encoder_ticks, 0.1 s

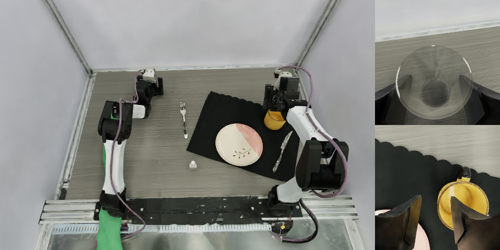R joints -5 88 62 -18 1 0, 411 -333 132, 73 -5 -68, -8 -100 -1, 39. L joints -10 138 81 46 0 0, 625 202 41, 97 -16 -18, -16 -99 0, 66. Camera -160 14 945, 50 2 -86, -1 -100 -3
1990,3046,2756,1848,2055,2053,39,1933,3618,2974,2575,2043,2047,66

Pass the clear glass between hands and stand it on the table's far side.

1990,3046,2756,1848,2055,2053,40,1935,3618,2973,2567,2044,2047,25
